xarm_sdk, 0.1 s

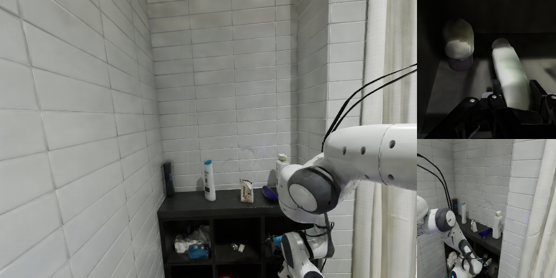R 630 -243 28, 76 -49 -43, -54 -84 1, 39. Camera 80 420 740, 89 -44 -13, -45 -89 -7
arm.set_servo_cartesian([629.8, -242.5, 28.2, 178.1, -64.6, -30.9])
arm.set_gripper_position(371)

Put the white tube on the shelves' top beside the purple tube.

arm.set_servo_cartesian([630.9, -244.4, 36.2, 180.3, -65.4, -32.3])
arm.set_gripper_position(3)
